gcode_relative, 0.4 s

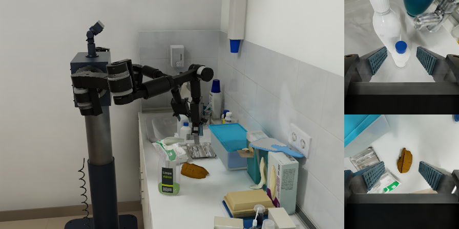R 503 -341 197, 10 8 -99, -40 -91 -12, 74. L 534 211 84, 30 52 -80, 88 -47 2, 65. Camera 172 -1770 857, 13 93 -34, 99 -14 0

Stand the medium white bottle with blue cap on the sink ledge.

T1 G91 G1 X0.0 Y0.0 Z0.0 A0.0 B0.0 C0.0 S74.9
T2 G91 G1 X11.9 Y26.0 Z-34.3 A1.7 B-0.8 C0.1 S66.1
